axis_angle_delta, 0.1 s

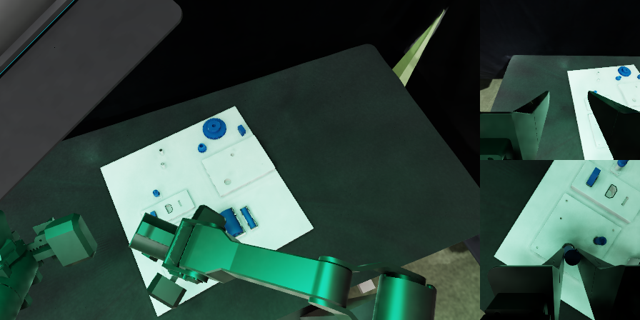R 292 72 55, 26 22 -94, 64 -77 0, 12. L 353 243 282, 75 -1 -66, 0 -100 1, 50. Camera 131 -8 757, 41 -14 -90, -36 -93 -2

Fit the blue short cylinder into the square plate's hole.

right position: 0.0 0.0 -0.4; rotation: -0.19 0.56 0.80 0.3; gripper: 0.0
left position: 0.0 0.0 0.0; gripper: 5.0
